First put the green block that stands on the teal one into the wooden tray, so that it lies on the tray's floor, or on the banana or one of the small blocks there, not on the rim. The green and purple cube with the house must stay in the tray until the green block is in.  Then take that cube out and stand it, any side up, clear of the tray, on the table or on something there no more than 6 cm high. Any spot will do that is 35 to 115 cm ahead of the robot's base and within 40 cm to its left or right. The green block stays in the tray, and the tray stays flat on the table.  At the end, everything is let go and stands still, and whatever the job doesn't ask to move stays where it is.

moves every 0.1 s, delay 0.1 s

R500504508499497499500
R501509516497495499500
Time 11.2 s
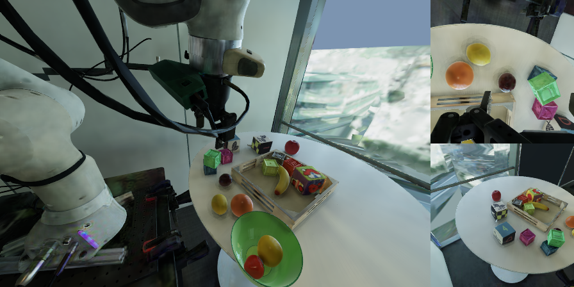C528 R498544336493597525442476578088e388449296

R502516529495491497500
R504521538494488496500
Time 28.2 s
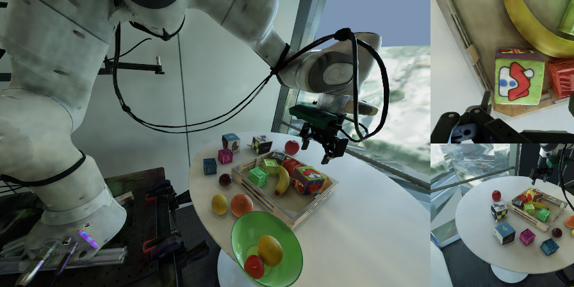C528 R591571356502600502480499598087e475471336

R505507498498503503500
R504507498498503502500
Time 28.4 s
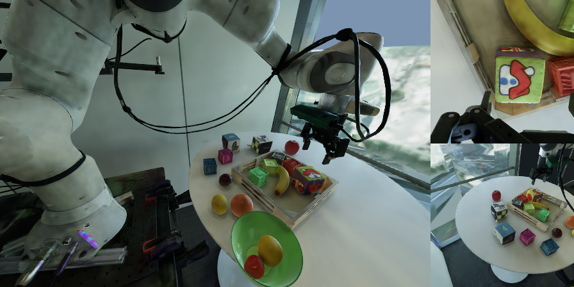C528 R592571356502600501480499598087e476472336

R503507498498503502500
R502506498498503502500
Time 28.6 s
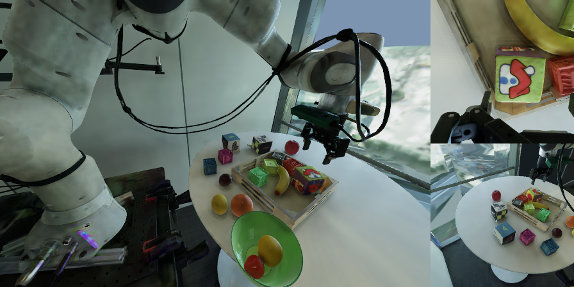C528 R592571356502600501481499598087e476472336

R502506498498502502500
R502504499
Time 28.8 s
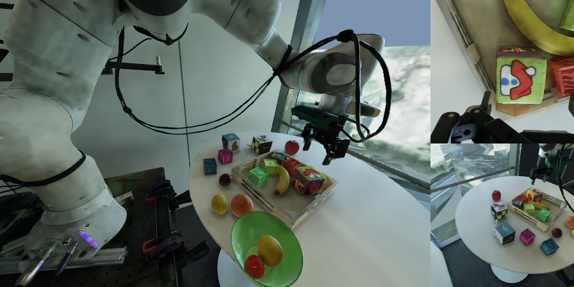C528 R592572356501600501482499598087e477473336

R502502500
hold
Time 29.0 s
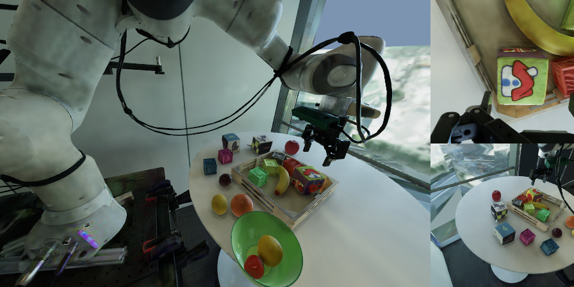C528 R592573356500600500483500599087e477474337

hold
R499498500
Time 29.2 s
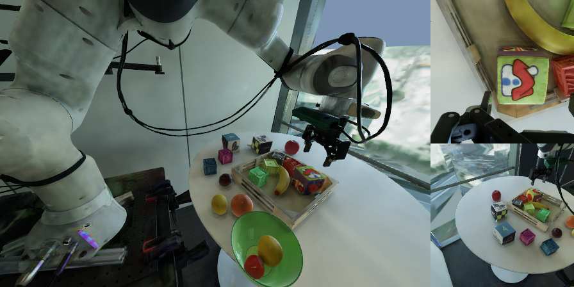C528 R593573356500600500483500599087e478475337

R498499500
R498499499
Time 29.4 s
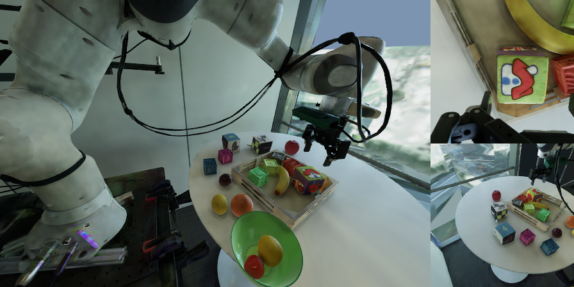C528 R593573356500600500483500599087e478475337

R498500499
R498500499
R498500499
R498500499
R500511499
R502521500
R503533500500499500500
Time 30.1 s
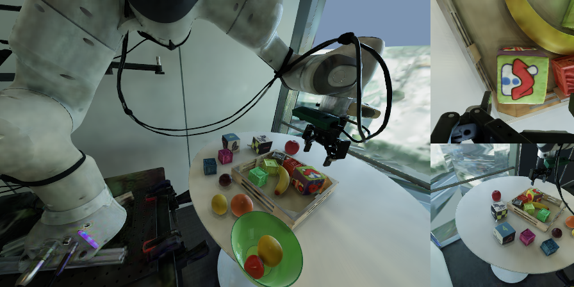C528 R593573356500600499483501599087e478475337

R505539501
R508538502
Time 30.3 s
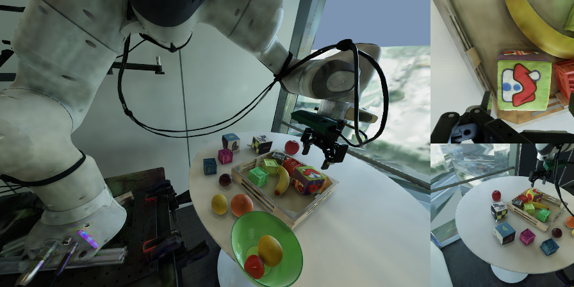C528 R592577355498600499483501599087e479476337

R508529503502498498500
R508523504502498497500
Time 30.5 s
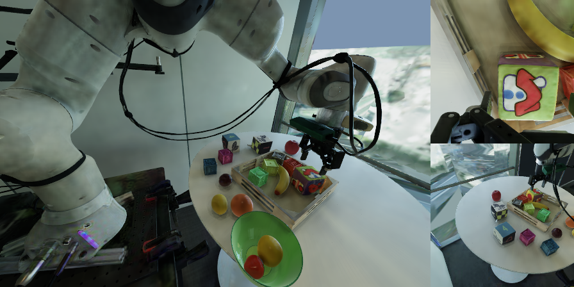C528 R592583355497600498483502598087e480479338

R508518505503498497500
R508516505503498497500
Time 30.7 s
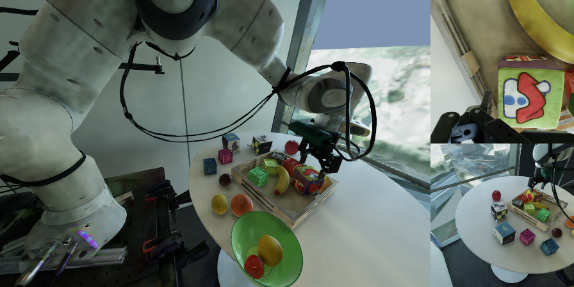C528 R592586355498600497483502598087e481480338

R507514505503499498500
R507513504503499498500
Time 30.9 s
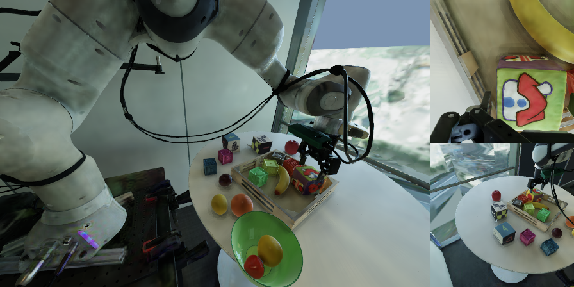C528 R592588355498600497483503598087e482481339

R507513504503498497500
R508513505503498497500
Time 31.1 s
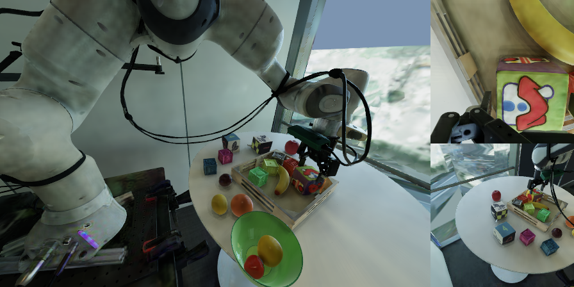C528 R592590355497600497483503598087e482482339

R507513505503498497500
R506512504503498498500
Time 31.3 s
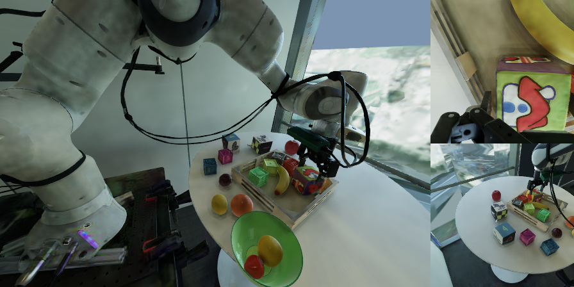C528 R592591355498600497483503598087e482482339

R506509504504499498500
R507506504504499497500
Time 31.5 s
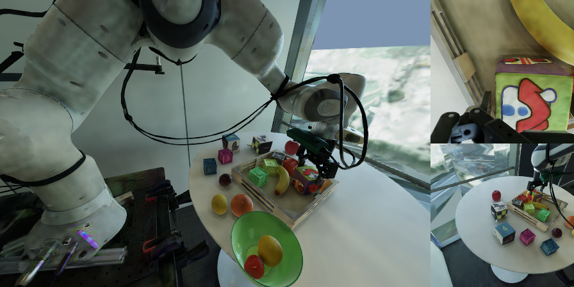C528 R592592355498600497483503598087e483483339

R507504504504498497500
R507504503503498497500
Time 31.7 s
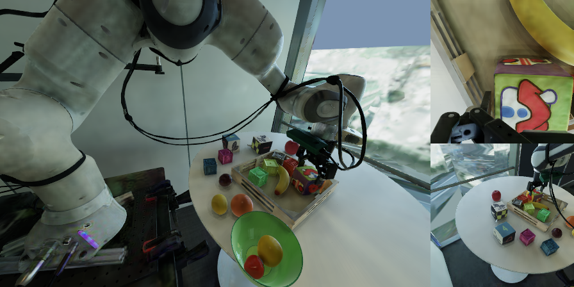C528 R592593355498600497483502599087e483483339

R506504503503498498500
R504504502503499498500
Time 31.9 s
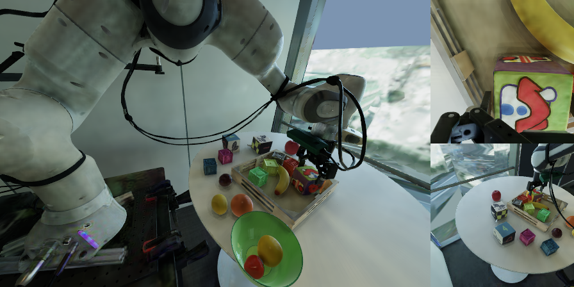C528 R593593356499600498482502598087e483483339

R503503501
hold
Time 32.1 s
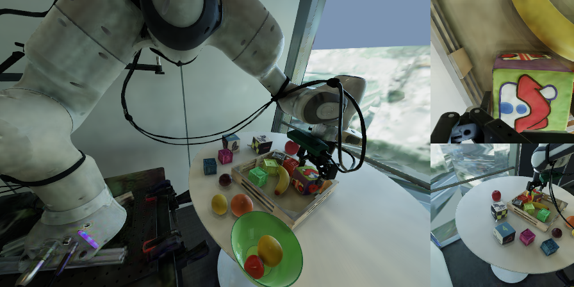C528 R594593356500600499482501598087e483483339

hold
hold
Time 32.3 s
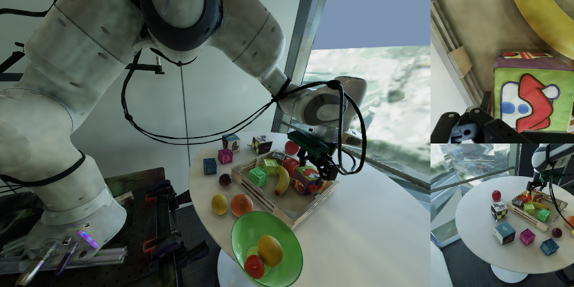C528 R594594356500600500482500598087e483483338

R499499501
hold
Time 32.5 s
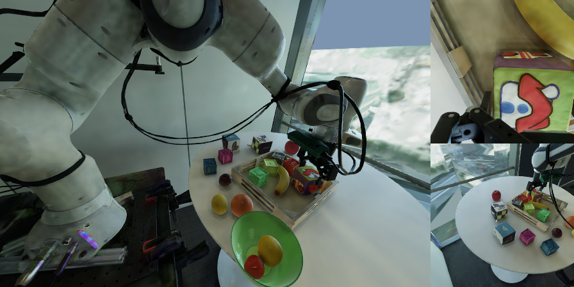C528 R594594356500600500482500598087e483483338

hold
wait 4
R499499500499500500460
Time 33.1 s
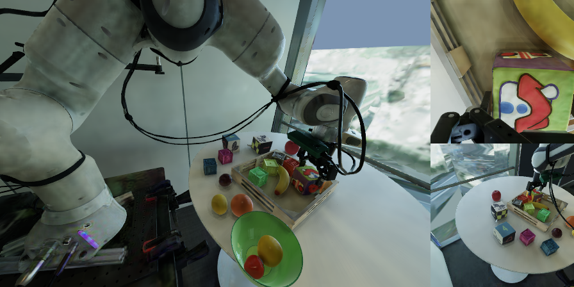C528 R594594356500600500482500598087e483483338

R499499500499500500460
R499499500499500500460
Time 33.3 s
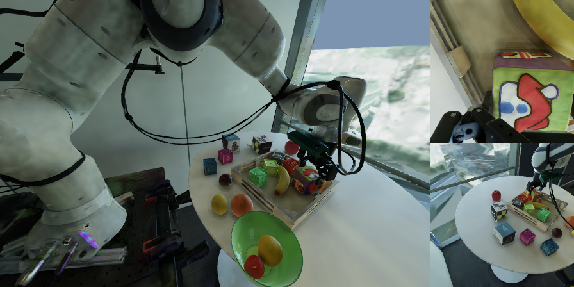C528 R594594356500600500482500598080e483483338

R499499500499500500460
R499499500499500500460
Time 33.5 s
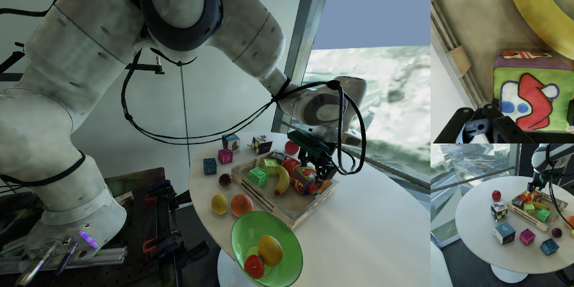C528 R594594356500600500482500598068e483483338

R499499500499500500460
R499499499499500500460
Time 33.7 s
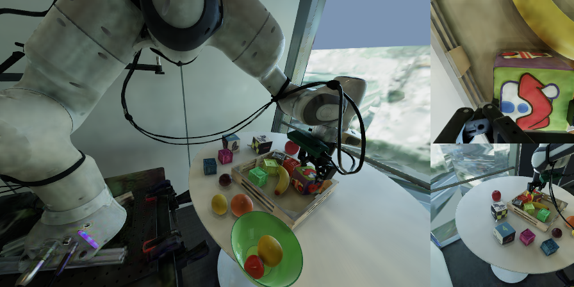C528 R594594356500600500481500598068e483483338

hold
R499499498
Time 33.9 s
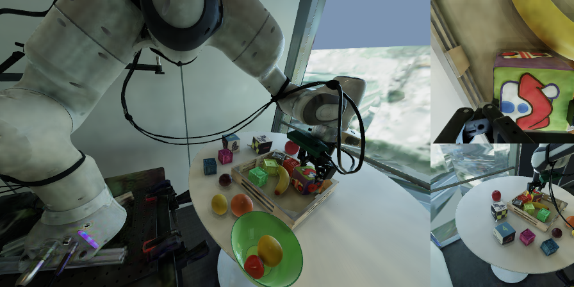C528 R594594357500600500481500598068e483483338

R499499498
R499500498
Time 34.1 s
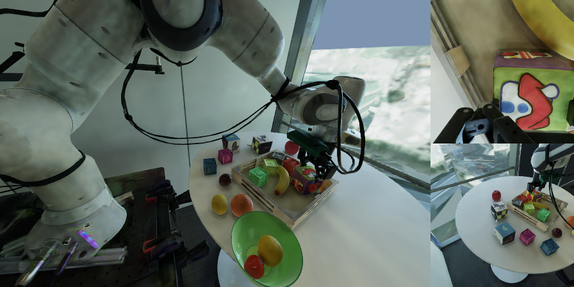C528 R594594356500600500481500598068e483483339

R499489498
R499478499
R499459499
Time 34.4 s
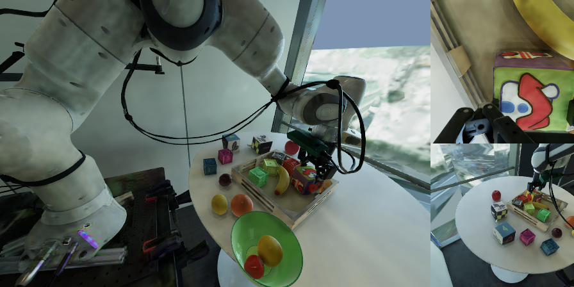C528 R594593356501600500481500598068e483483339

R497444499
R498437488500499502490
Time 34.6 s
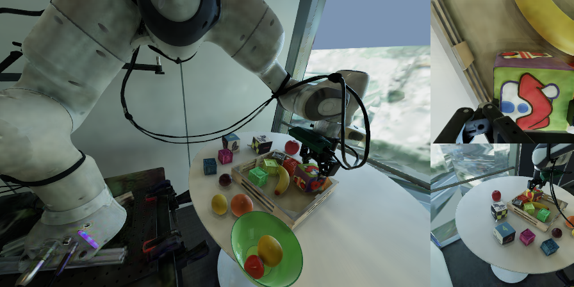C528 R595588356502600500481500598068e482481338

R501436478
R505455465
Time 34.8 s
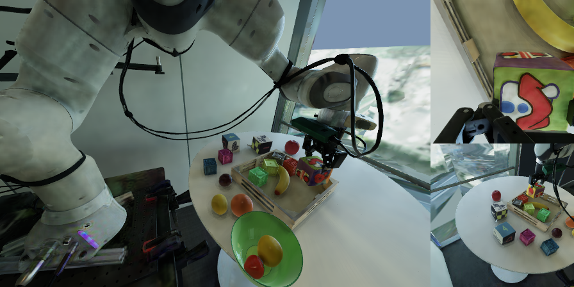C528 R595578355502600500481500598068e480477337

R508474457500498502490
R510490455500497503490
